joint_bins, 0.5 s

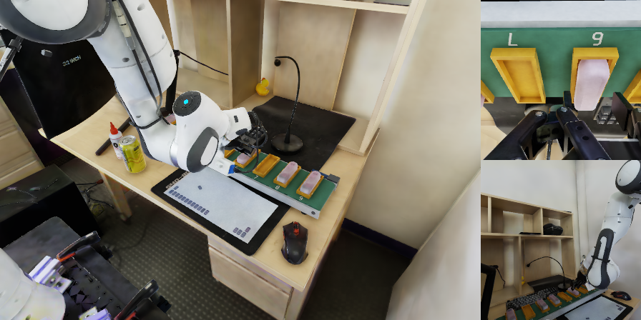R joints -10 34 0 -130 -15 204 6, 660 -66 88, 63 -1 -78, 2 100 1, 46. Camera 86 -468 632, 62 45 -64, 58 -81 -1

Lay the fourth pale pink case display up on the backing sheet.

130 135 127 131 130 132 126 132
